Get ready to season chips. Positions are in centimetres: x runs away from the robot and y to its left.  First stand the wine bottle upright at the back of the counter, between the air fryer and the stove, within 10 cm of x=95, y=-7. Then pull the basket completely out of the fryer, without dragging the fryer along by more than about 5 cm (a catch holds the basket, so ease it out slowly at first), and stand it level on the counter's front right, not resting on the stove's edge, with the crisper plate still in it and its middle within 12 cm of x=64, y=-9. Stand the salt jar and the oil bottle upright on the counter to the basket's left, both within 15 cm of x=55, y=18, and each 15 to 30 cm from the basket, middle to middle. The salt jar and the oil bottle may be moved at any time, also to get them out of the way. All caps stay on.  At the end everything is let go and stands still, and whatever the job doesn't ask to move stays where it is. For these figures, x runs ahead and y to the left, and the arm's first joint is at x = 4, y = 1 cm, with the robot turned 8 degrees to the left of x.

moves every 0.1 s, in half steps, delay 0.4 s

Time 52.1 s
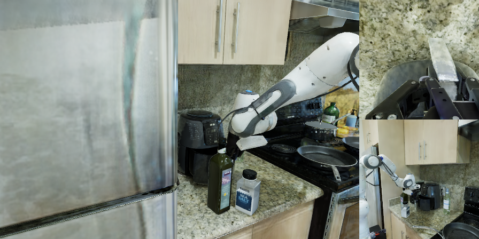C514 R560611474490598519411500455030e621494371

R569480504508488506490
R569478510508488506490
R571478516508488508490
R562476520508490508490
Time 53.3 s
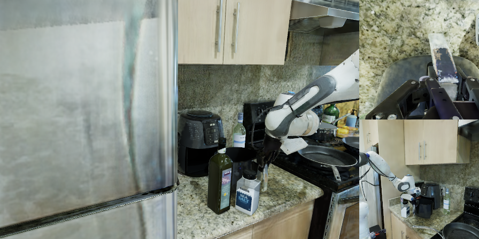C514 R596611466488598517418500443030e635491356

R553486504505496503490
R547486506505496503490
R541486507505496503490
R534488509505496503490
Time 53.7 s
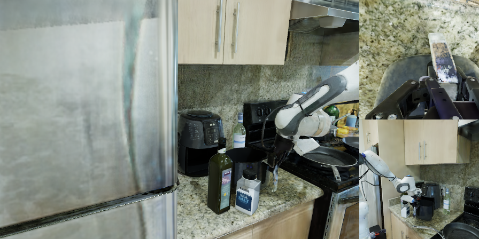C514 R606611465487598518419500441030e638492352

R532488510505498503490
R531488508
R531488508
R534490509
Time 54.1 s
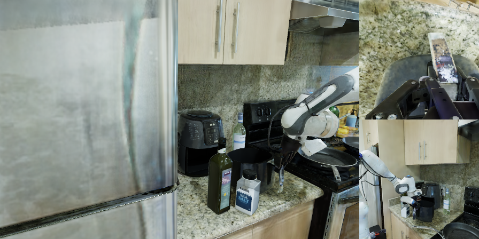C514 R611611464486597518420499440030e640492350

R532490510504498501490
R526490511
R522490513
R518490514
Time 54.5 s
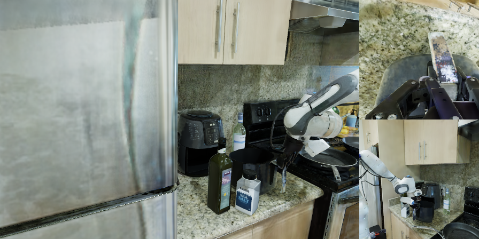C514 R613611463486597518420499440030e641492349

R518490514
R516490512
R510490512
R501490512
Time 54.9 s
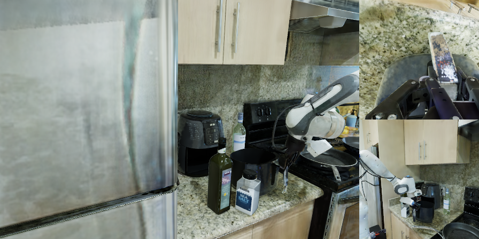C514 R614611463485597518420499440030e642492348

R494490510
R492490510
R492490510
R492490510502500501540
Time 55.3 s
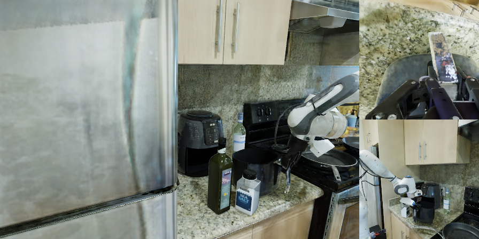C514 R617611463485597518421500439030e641492348

R492490508502500501540
R494492508502500499540
R497504497499498498540
R502502483495498497540
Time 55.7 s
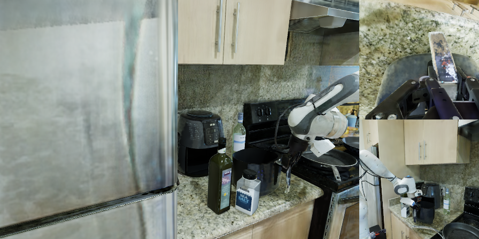C514 R617611463485597519420499440030e642492348

R506490478493500498532
R514450467495500497522
R520412461495500497514
R525392456
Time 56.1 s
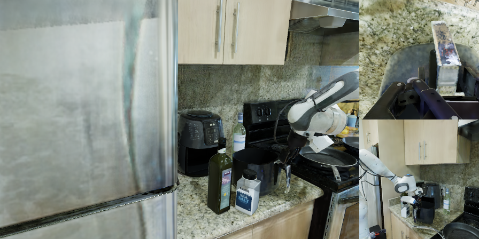C514 R616606466484596522420501439065e642492346

R526390451
R523416454497504497500
R520446459496504495500
R517478470496504493500
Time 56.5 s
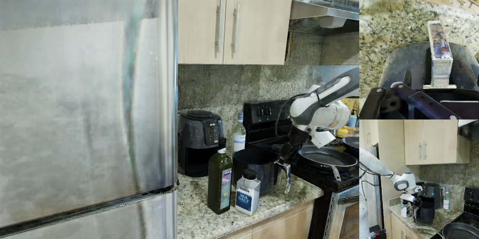C514 R616597463483596520422499438088e644494339

R516500481494506493500
R513512488493506491500
R514518492493506491500
R514518492493504491500
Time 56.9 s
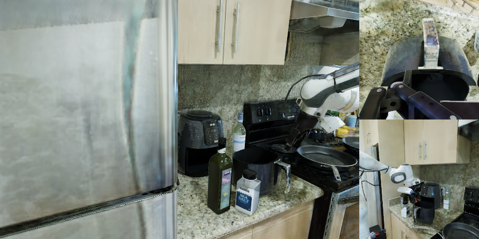C514 R618583458481596522422499437088e647496329

R514518492493504491500
R513516494494504493500
R508514498497504497500
R504510499
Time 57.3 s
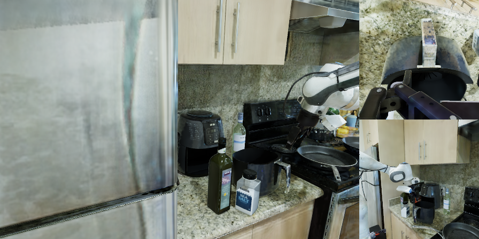C514 R618583458482596522422499438088e647497327

R500506500
hold
hold
hold
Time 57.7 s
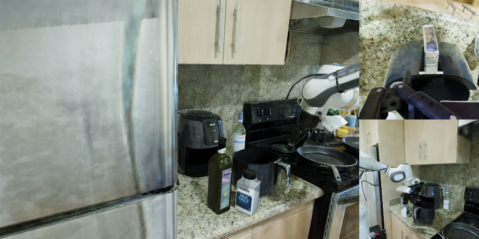C514 R619585457485597520420500439088e647497328

hold
hold
hold
hold
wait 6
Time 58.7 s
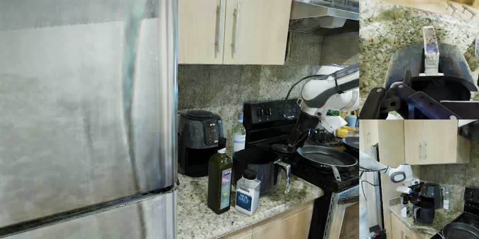C514 R619585457485597519420500440088e647496328

hold
hold
hold
hold
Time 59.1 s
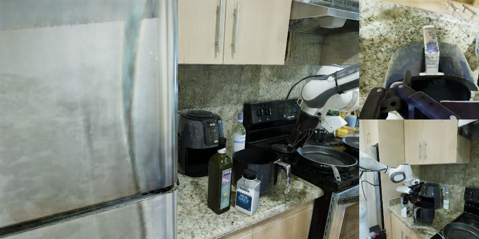C514 R619585457485597520420500440088e647497328

done
